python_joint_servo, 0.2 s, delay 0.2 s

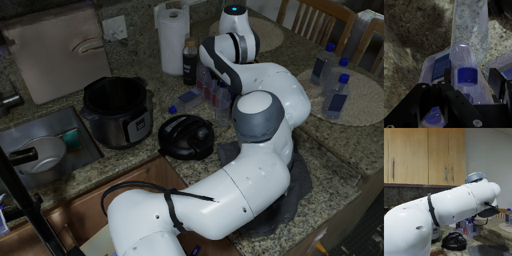R joints -21 73 80 -77 -75 110 10, 705 343 345, 20 15 -97, -71 70 -4, 50. Camera -139 -229 1093, 53 47 -70, 66 -75 0
arm.servo_j([-0.366, 1.282, 1.399, -1.346, -1.314, 1.914, 0.168])
arm.gripper.move(0.050)

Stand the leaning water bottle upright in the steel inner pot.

arm.servo_j([-0.314, 1.329, 1.368, -1.284, -1.342, 1.966, 0.161])
